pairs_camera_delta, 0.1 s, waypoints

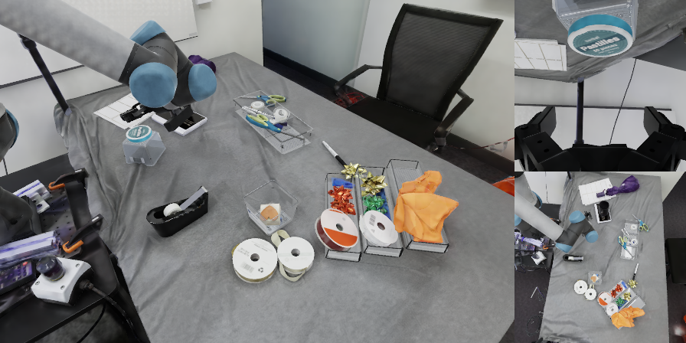R -353 -180 836, -80 9 60, -42 63 -65, 85. Camera 599, -4 -73 -68

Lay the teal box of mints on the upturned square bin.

done
